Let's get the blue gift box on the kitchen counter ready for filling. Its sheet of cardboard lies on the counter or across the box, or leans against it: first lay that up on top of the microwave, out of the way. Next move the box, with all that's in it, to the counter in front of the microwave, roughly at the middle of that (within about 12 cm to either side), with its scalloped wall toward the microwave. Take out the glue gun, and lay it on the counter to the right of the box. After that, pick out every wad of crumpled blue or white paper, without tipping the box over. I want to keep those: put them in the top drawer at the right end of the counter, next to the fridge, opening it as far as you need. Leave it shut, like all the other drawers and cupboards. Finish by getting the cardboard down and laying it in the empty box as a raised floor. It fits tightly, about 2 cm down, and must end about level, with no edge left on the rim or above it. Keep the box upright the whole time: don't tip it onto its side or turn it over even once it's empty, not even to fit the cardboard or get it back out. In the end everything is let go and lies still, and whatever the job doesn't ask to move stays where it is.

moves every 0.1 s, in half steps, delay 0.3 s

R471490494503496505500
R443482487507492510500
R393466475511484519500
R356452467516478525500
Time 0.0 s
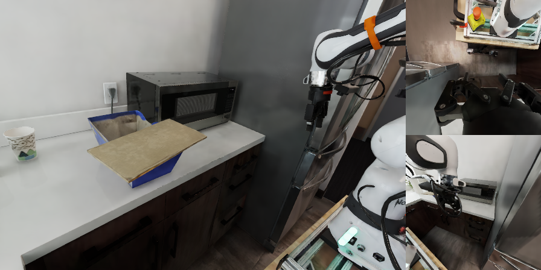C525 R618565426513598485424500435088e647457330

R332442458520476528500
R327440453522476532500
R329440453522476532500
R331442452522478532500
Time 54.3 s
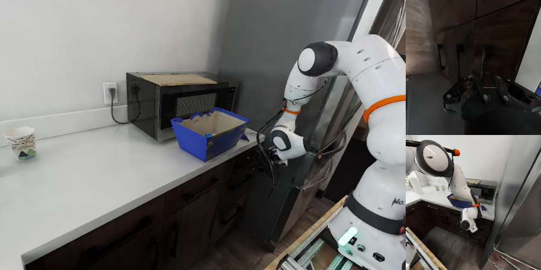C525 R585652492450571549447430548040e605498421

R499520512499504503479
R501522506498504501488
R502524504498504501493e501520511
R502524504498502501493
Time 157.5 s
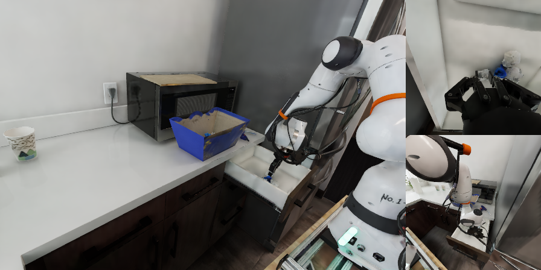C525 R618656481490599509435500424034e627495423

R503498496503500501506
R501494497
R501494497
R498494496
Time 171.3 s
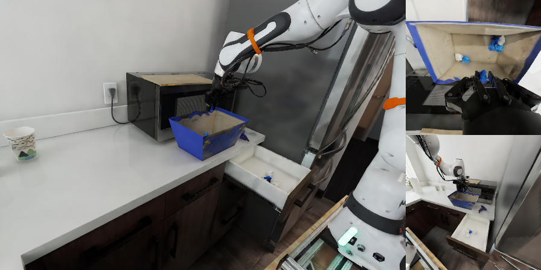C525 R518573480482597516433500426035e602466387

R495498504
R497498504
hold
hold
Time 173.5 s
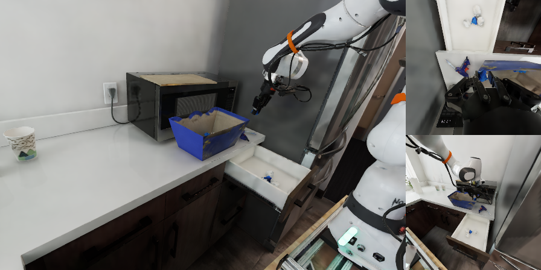C525 R580575492482597516432499427034e619458381

R549660472
R539678470
R533686471505502497490
R529690473
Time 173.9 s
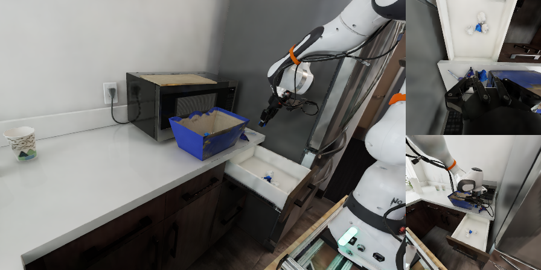C525 R592593489480596517431498428034e619462388

R525686482
R518682491
R502670514
R490664531
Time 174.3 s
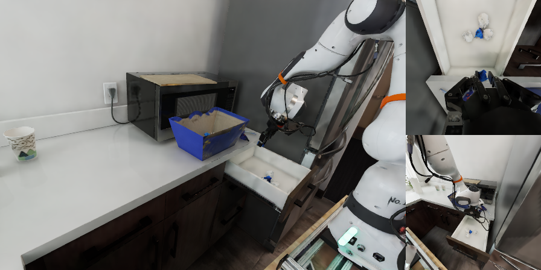C525 R595618484479596517431498428034e617470401

R487632537
R488604536504502500490
R495562531506502499515
R500526524506502499515
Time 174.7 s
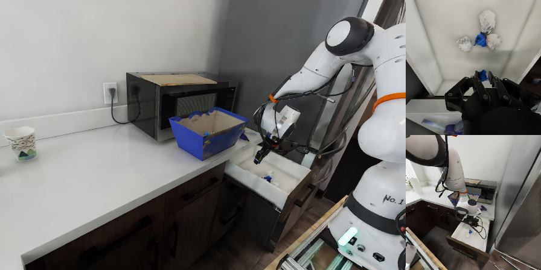C525 R594643483480597517431498428034e620486417

R504504518505502497515
R508494512505500497515
R508492507505500497506
R508494503
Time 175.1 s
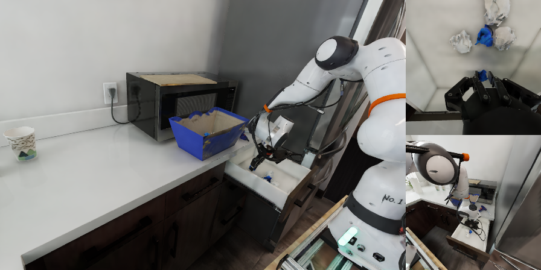C525 R592654486479596517430497429043e621497424

R509496500
R507498497
R506500493
R503500492
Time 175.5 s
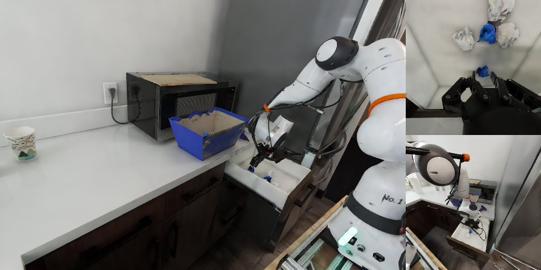C525 R593653488479596519430499429049e621498425

R501500493
hold
hold
hold
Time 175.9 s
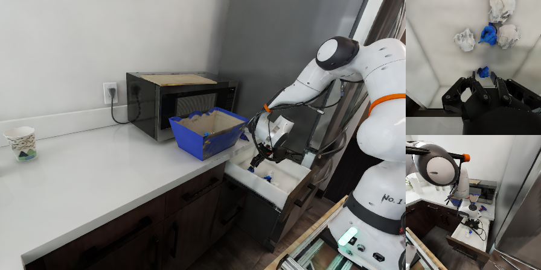C525 R593653487480596519430500429049e621497425

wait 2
R506470495
R511442490
R517390481500500500514
R519348471498500501514
R500318467493508503511
R478304464487518506500
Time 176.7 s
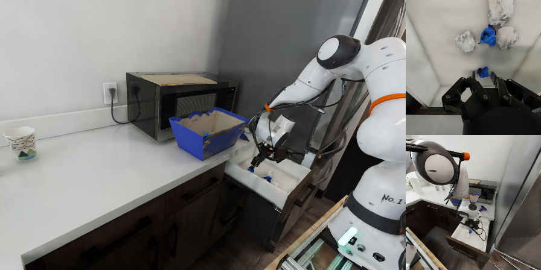C525 R594651487480596520430501429051e621494423

R456298463485524510500
R439302460485526510500
R436308459483528510500
R443314459482530509500
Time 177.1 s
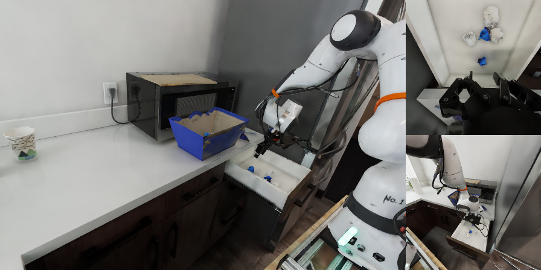C525 R595629487480596520428499431063e619478410

R447328463480530509500
R448338469480530509500
R447360477481530511500
R442376485482530509500
